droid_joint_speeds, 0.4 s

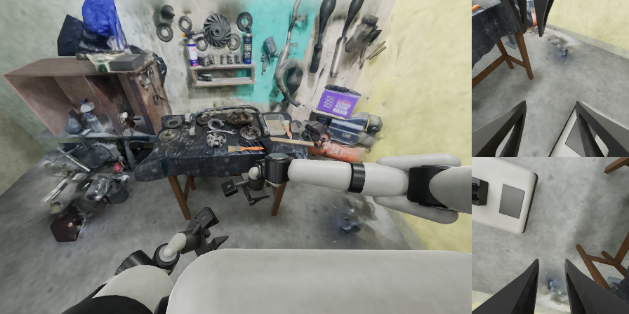R joints -42 28 -73 -107 -23 49 -64, 411 15 75, -4 13 -99, 95 30 0, 30. L joints 59 69 21 -146 23 6 -26, 306 114 63, 47 -72 -51, -83 -55 0, 59. Torso joints 663. Base. Camera 64 63 634, 71 1 -70, 1 -100 0

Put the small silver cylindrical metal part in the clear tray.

[0.00, 0.00, 0.00, 0.00, 0.00, 0.00, 0.00, 0.67, 0.00, 0.00, 0.00, 0.00, 0.00, 0.00, 0.00, 0.34, 0.000, 0.046, 0.017, 0.000]
